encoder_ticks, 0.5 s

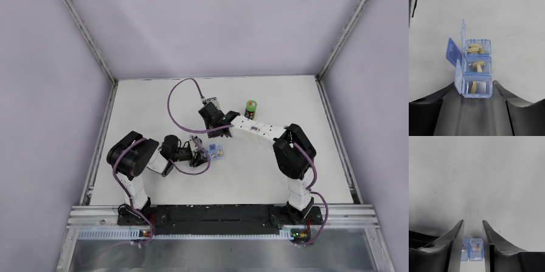R joints 47 112 85 -30 19 26, 351 11 84, 58 15 -80, 27 -96 1, 24. L joints -26 107 22 61 47 16, 261 44 27, 24 -93 -27, -97 -25 1, 39. Camera -169 19 955, 50 4 -87, 0 -100 -4
2583,3328,3017,1706,2267,2338,24,1748,3262,2304,2748,2579,2234,39

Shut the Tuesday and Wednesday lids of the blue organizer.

2604,3346,3016,1702,2283,2367,23,1748,3262,2304,2748,2579,2234,0
